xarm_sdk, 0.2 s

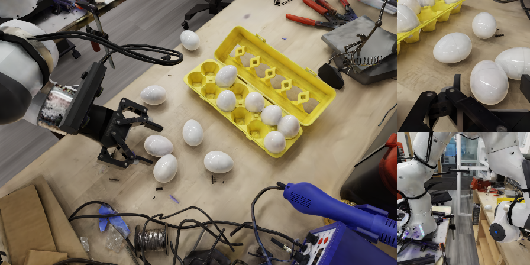R 620 -42 27, 77 45 -45, 49 -87 -3, 75. Camera 843 -155 554, -30 34 -89, 74 67 1
arm.set_servo_cartesian([619.7, -41.8, 27.4, -176.1, -63.2, 26.0])
arm.set_gripper_position(729)

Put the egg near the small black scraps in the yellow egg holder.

arm.set_servo_cartesian([620.4, -38.9, 23.4, -179.7, -63.0, 29.8])
arm.set_gripper_position(736)
